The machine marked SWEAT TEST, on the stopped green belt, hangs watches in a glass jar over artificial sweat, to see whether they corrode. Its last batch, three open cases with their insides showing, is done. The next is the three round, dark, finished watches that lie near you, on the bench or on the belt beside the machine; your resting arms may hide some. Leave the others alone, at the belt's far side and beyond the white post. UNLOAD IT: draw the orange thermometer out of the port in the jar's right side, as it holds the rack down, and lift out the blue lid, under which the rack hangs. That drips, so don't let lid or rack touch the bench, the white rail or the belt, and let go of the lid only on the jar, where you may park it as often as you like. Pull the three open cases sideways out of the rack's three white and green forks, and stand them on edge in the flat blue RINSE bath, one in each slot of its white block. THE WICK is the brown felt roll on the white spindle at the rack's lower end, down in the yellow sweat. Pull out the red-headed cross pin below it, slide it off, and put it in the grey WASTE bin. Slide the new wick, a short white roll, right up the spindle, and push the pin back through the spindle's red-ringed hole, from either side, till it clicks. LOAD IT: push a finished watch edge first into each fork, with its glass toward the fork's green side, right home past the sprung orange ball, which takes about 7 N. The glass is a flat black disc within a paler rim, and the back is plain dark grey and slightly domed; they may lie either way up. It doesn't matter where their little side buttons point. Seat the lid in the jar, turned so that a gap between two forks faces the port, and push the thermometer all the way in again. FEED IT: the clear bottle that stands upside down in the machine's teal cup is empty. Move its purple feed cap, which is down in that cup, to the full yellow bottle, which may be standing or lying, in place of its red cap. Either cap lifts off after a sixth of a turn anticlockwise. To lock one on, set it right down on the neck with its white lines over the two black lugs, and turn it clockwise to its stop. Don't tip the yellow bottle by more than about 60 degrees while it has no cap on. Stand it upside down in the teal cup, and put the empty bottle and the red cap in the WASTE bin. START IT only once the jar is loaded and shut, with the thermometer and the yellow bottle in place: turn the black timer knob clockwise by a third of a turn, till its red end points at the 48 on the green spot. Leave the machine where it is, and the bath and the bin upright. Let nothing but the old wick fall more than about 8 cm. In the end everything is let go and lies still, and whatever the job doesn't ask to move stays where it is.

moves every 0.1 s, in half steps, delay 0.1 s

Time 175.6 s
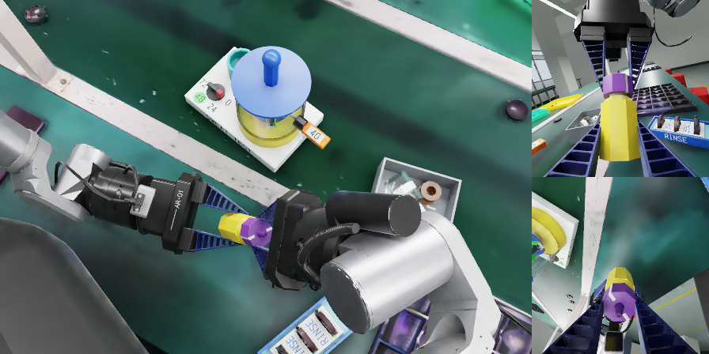C571 R496673285462588529476521405038e550618204 L492680288594481471475522406042e393635319

R499500496449578530490
R496500496450578529490
R497500497461560523490e490518504
R497500497471544516490e490518501
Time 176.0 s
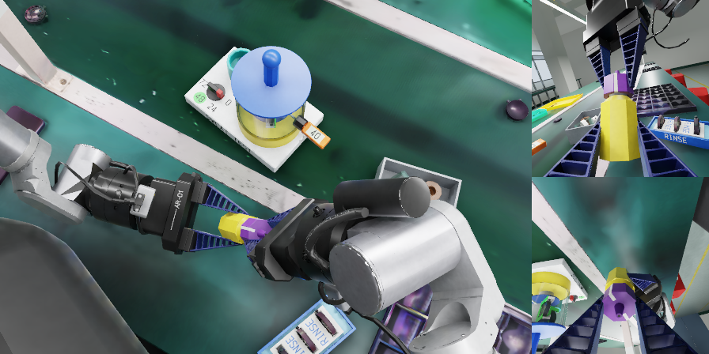C571 R496673284457588519429480433038e549619206 L492680288594481471475522406042e393635319

R499500499486524508490
R499500499497504503490
hold
hold
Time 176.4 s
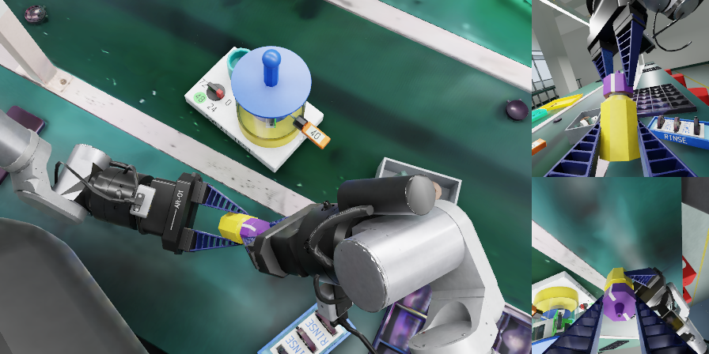C571 R495673284455587518422471445038e548621206 L492680288594480471475521406042e393635319

hold
hold
R500500500499502501519
R500500500500500500519
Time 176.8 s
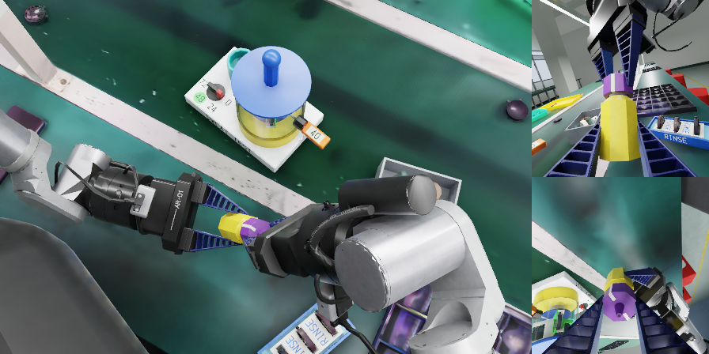C571 R495673284455587518422470446040e548621206 L492680288594480471475522406042e393635319

R500500500499500499513
hold
hold
hold
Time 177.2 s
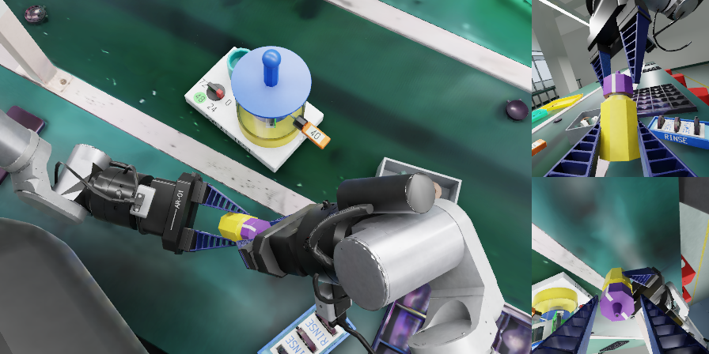C571 R495673284454587517421470446055e548621206 L492680288594480471475522406042e393635319

hold
R509486497
R516472493
R527452491 L498498507496494501490
R531440486 L498496513491490506490
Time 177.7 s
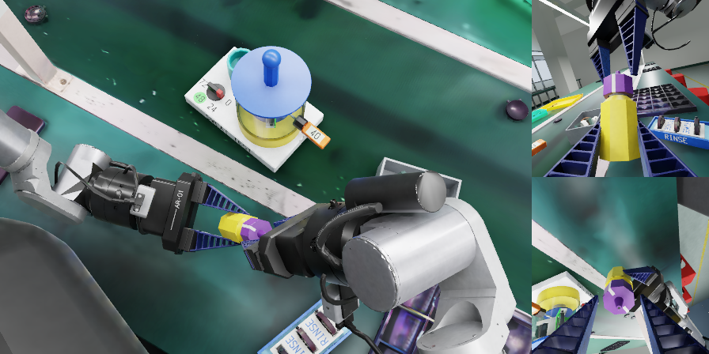C571 R498670283455588517421469446055e549619206 L492680289594480472476521405042e392635319

R521458493 L492490535476476515490
R507484499 L489482558463464522490
R499496499 L486476561457458522490
L488472559457456519490
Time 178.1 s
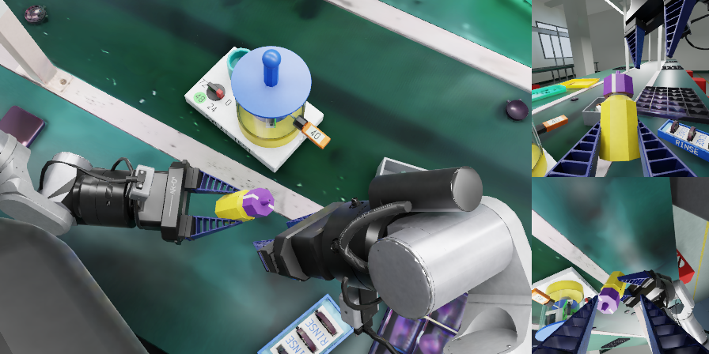C571 R501663282455588517421470446055e551616204 L491678298599488495495500400042e385631318

L486472561457454513490
L488472562456452509490
L488474562456450506490
L486472561459450504490
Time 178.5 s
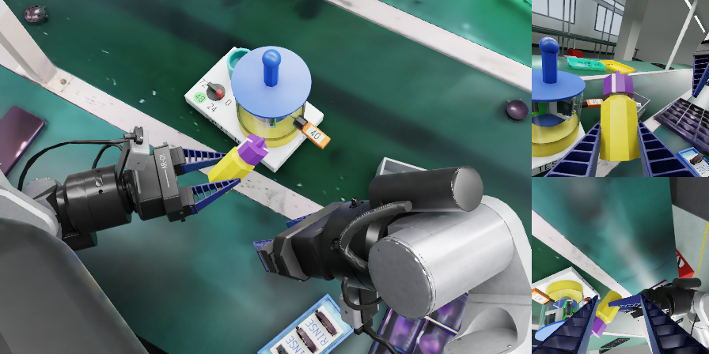C571 R501663282455588517421470446055e551616204 L489673312595503532531470410042e376628314

L486470561460448499490
L488470562462446495490
L489470563465444492490
L489470563468444490490
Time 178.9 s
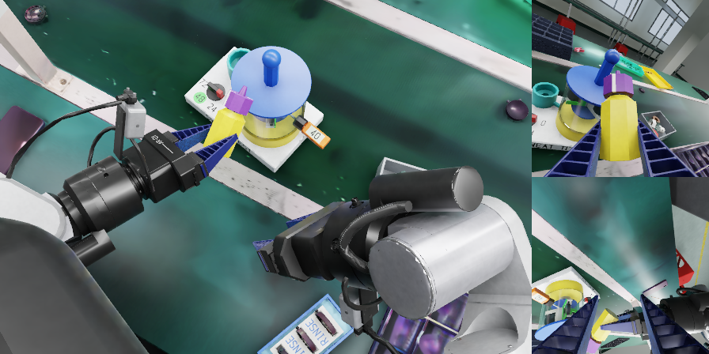C571 R501663282455588517421470446055e551616204 L486668326575517563561448440042e375634306

L490470565469444485490e543570444
L490470568472446483490e558570447
L492474578468454475490
L496478585464464468490
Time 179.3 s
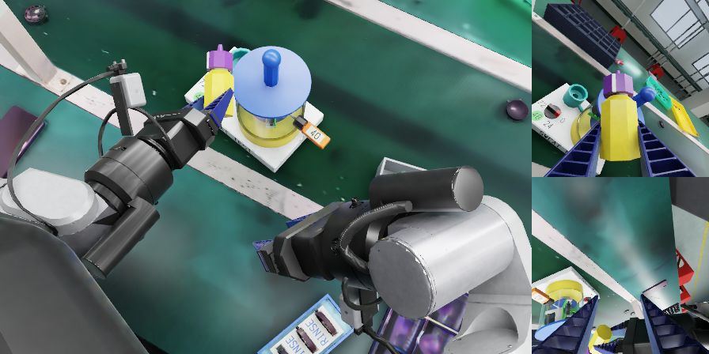C571 R501663282455588517421470446055e551616204 L483664340548529583571432482042e383646298

L497480595458474460490
L501484596454482455490
L501488596449488452490
L503498589443492449490e471470522
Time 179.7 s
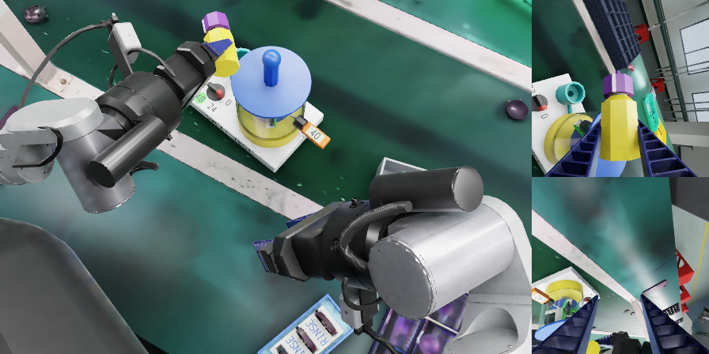C571 R501663282455588517421470446055e551616204 L484663357546545577548415521042e386645302

L499506582439488454490e480474519
L499514574434486455490
L505516559433486459490
L503522550430484465490
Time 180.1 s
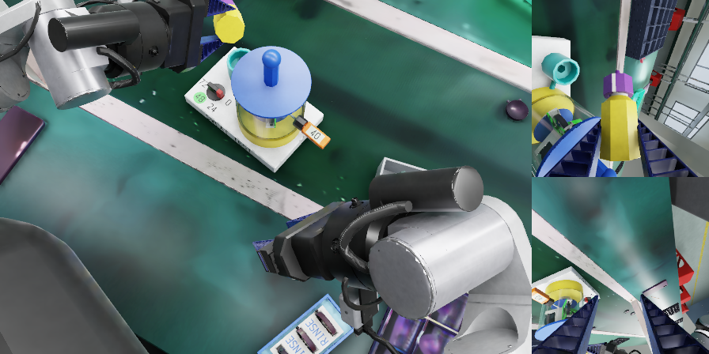C571 R501663282455588517421470446055e551616204 L486666370560559554517425564042e383639308

L508528534428482472490
L508534526425480477490e540500530
L510542507424482482490e549506525
L513544496424480485490
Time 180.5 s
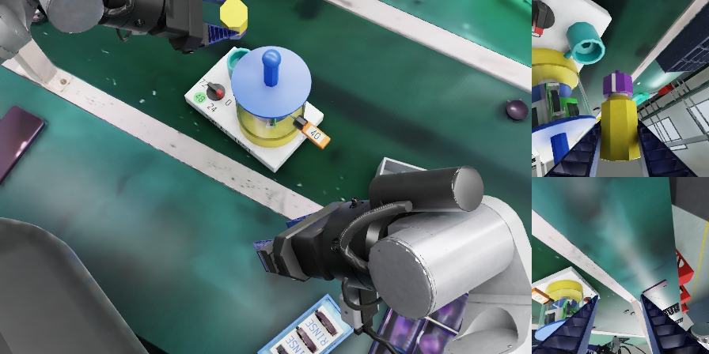C571 R501663282455588517421470446055e551616204 L488672374568569526496469595042e388637315

L507550496451486492490
L503552503479494498490
L500536500492498500490
L500512500
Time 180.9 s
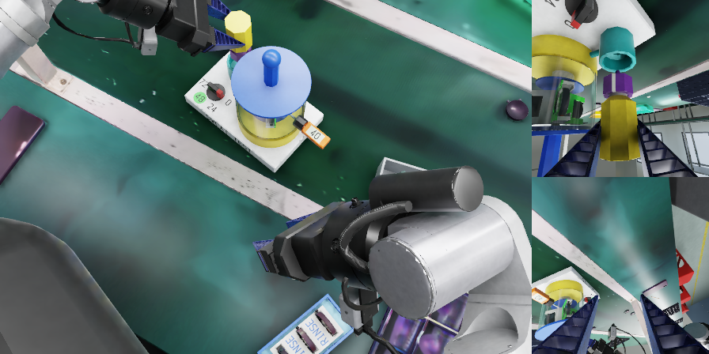C571 R501663282455588517421470446055e551616204 L489682373570571509488499599042e394639317

hold
hold
hold
hold
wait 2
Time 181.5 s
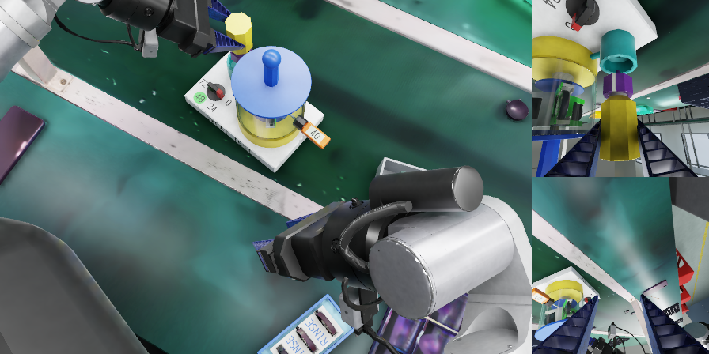C571 R501663282455588517421470446055e551616204 L489682373570571509487500599042e395639317

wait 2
L500506500
L500514500
L500522500
L497526500501500499490
L499526501
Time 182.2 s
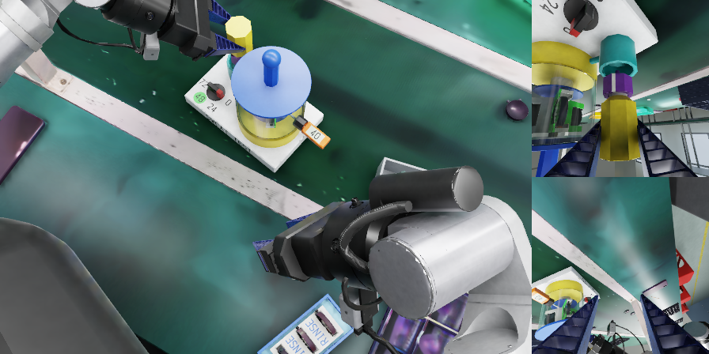C571 R501663282455588517421470446055e551616204 L490685373570570510487499599042e395640316

L499526499
L500524500
L500524500
L500520500
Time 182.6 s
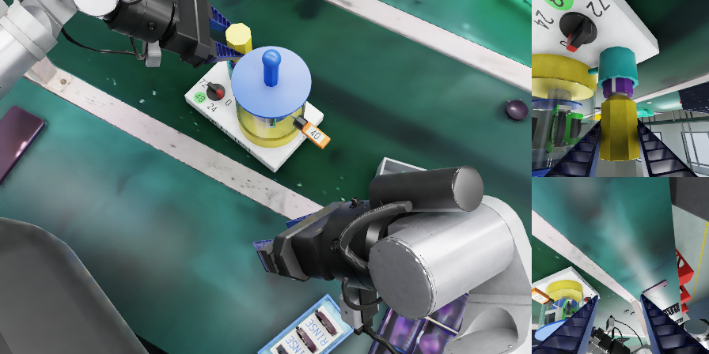C571 R501663282455588517421470446055e551616204 L489690373571570510487499599042e396641315

L501514499
L503506500
hold
hold
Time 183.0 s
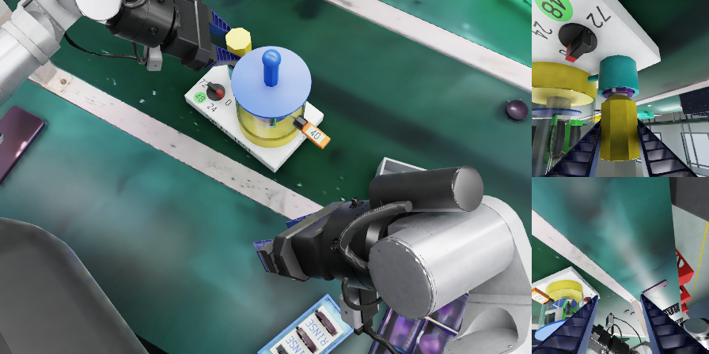C571 R501663282455588517421470446055e551616204 L489693373571570510487499599042e397642314

hold
hold
L500500500500500500516
L500500500500500500516
L500500500500500500512
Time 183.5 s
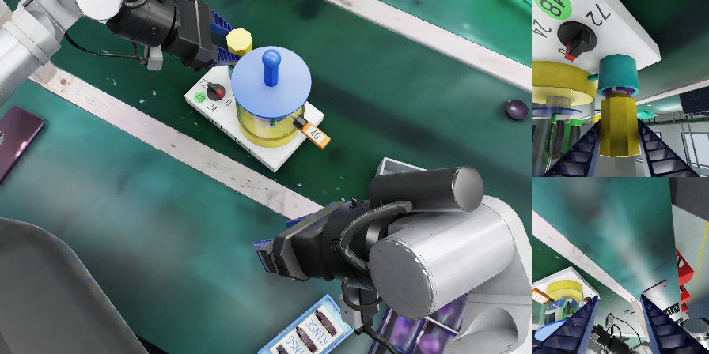C571 R501663282455588517421470446055e551616204 L489693373571570510487499599050e397642314

hold
hold
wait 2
L490492498
L482484498
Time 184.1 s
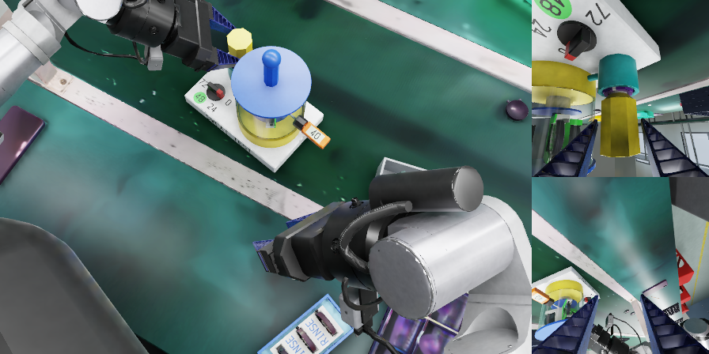C571 R501663282455588517421470446055e551616204 L489692373571570510487499599056e396642314

L460470496503502503500
L449462493506504506500
L446490488522522523494
L454522481539540537494
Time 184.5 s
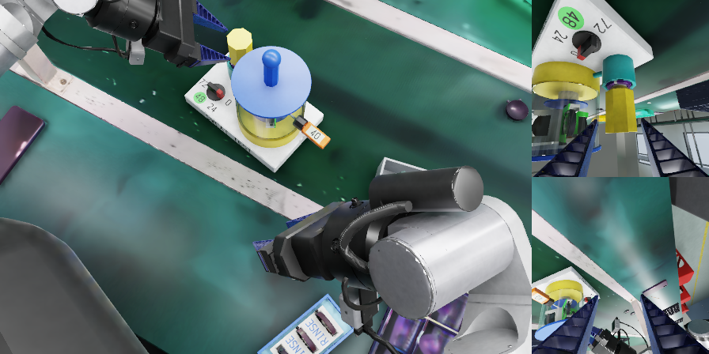C571 R501663282455588517421470446055e551616204 L482687372568573510492494599056e390639314

L464542471540552545488
L469546466539558546491
L478544466535558544489
L485542464530558543493
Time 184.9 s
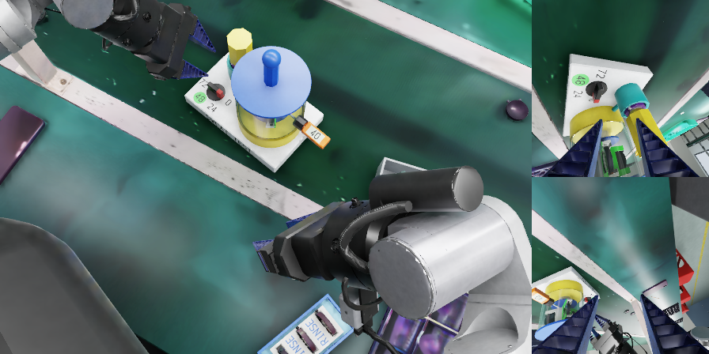C571 R501663282455588517421470446055e551616204 L474695366547588512534470589042e388634318

L492530474521542530493
L496518482511526517500
L496508493504512510500
L499500499501504504500
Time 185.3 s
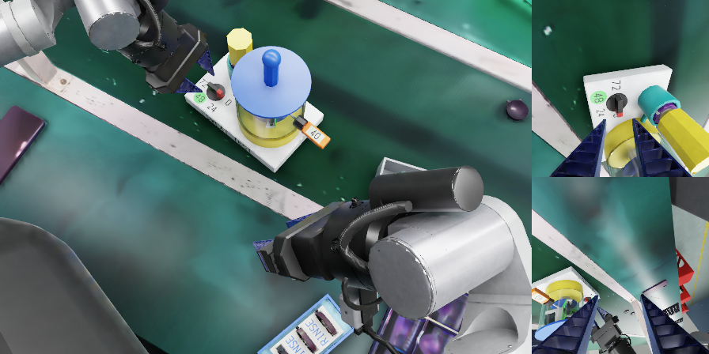C571 R501663282455588517421470446055e551616204 L473701361533594513561469573035e390631322

L499498504
L497502503
L496502501
hold
hold
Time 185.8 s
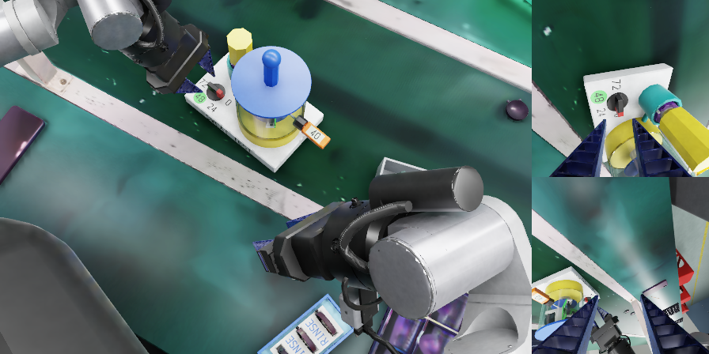C571 R501663282455588517421470446055e551616204 L473701361532594513562469572035e391631322

hold
hold
L508518503500500500493
L517538506500500500493
L520538503499500499492
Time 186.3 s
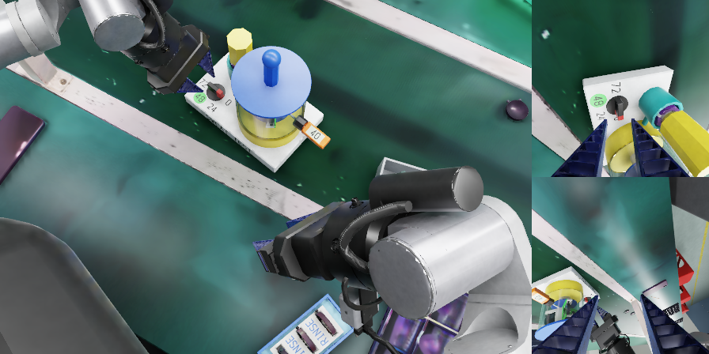C571 R501663282455588517421470446055e551616204 L473703362532594513562469572031e392632322

L514528503500498500495
L508514503500498500479
L504504499499500499481
L503500500499500499491
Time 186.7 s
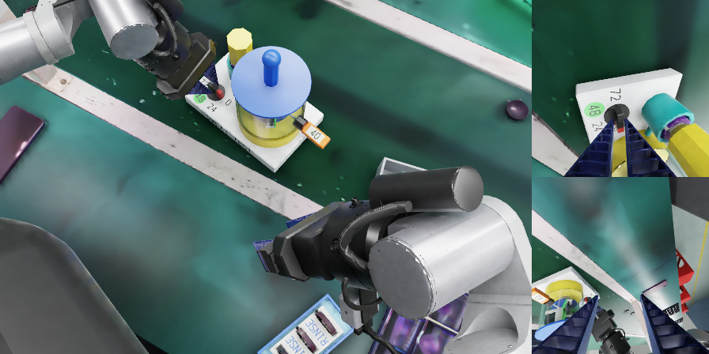C571 R501663282455588517421470446055e551616204 L475708362532594513562469572013e395634322

hold
hold
hold
L503500500506516500490
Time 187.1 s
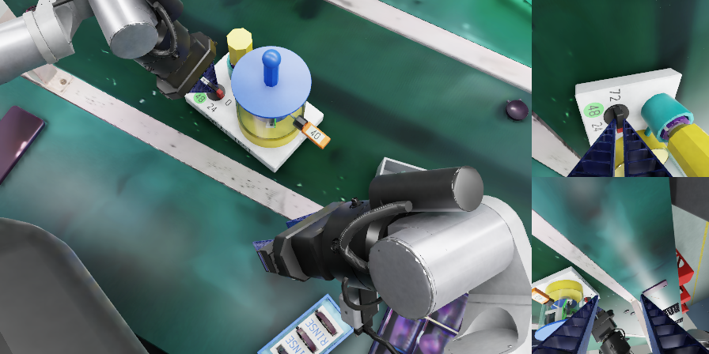C571 R501663282455588517421470446055e551616204 L475708362532594513562469572011e395634322

L503500500510532502490
L504500499520558503490
L506500500530580505490
L504498499532590505490
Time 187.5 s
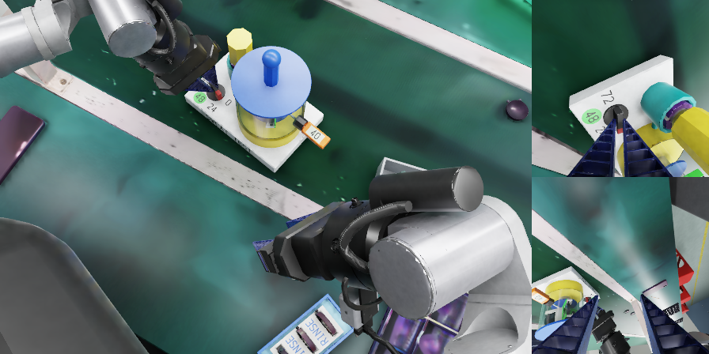C571 R501663282455588517421470446055e551616204 L475708363534593513582464543011e395632323

L504498499531590506490
L504500499532590505490
L504500499532590505490
L504500499532590502491
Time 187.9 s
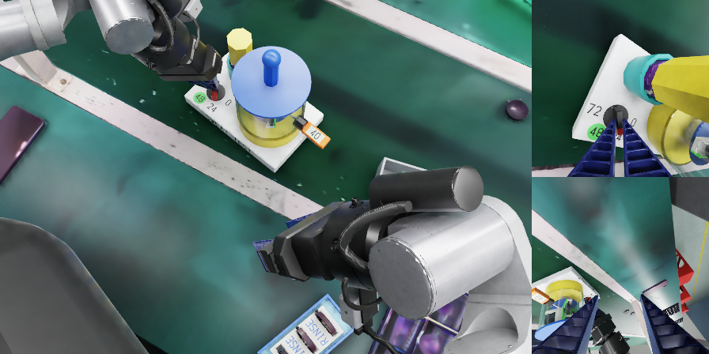C571 R501663282455588517421470446055e551616204 L476708363539591511590465472010e394627327

L503500497532590502491e501494504
L503500497532586502491e500496503
L503500497532582502491
L503500497523558500491
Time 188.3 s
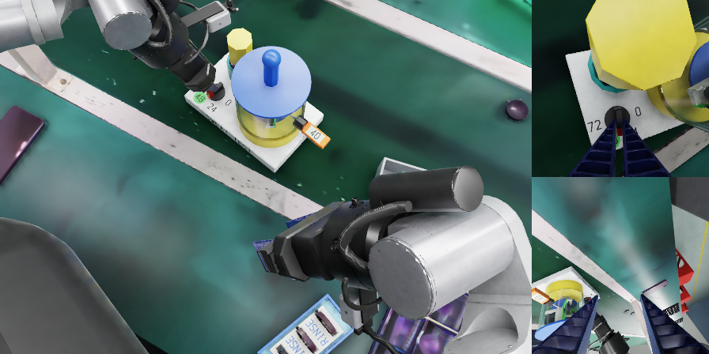C571 R501663282455588517421470446055e551616204 L477708362543590507551482416010e394625328

L501502499514536500491
L501502499506516500492
L501502499500502500504
hold
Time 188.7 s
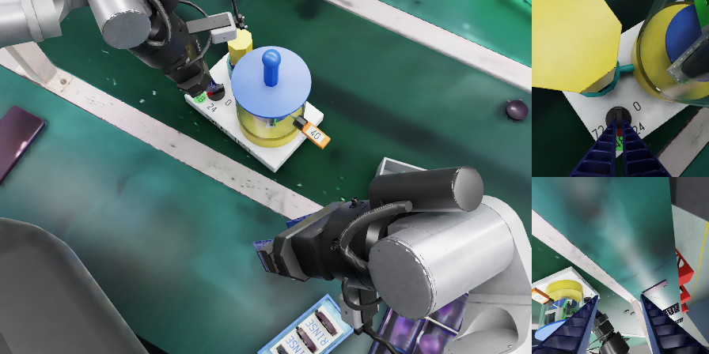C571 R501663282455588517421470446055e551616204 L477708362544590505530491405009e394623329

L501500499500500500490
L501500499500500500519
L501502499500500500520
L501500499500500500516
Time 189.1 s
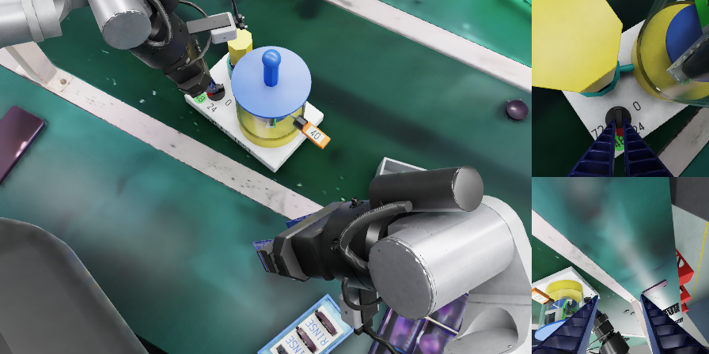C571 R501663282455588517421470446055e551616204 L476708362544590505530490405019e394623329

hold
hold
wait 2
L492480500500500500508
L483462500500500500508
